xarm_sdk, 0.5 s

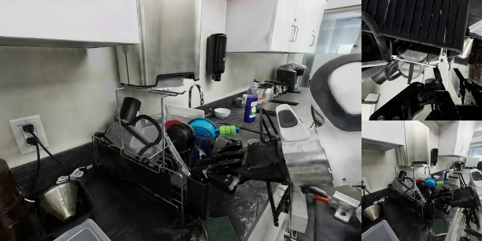R 402 263 339, 91 6 -42, -15 98 -17, 21. Camera 246 559 570, 55 -76 -34, -81 -58 -1
arm.set_servo_cartesian([401.6, 262.9, 338.7, -158.3, 63.3, -151.9])
arm.set_gripper_position(206)

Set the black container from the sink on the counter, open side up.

arm.set_servo_cartesian([412.6, 202.0, 385.5, -146.1, 51.1, -154.1])
arm.set_gripper_position(202)
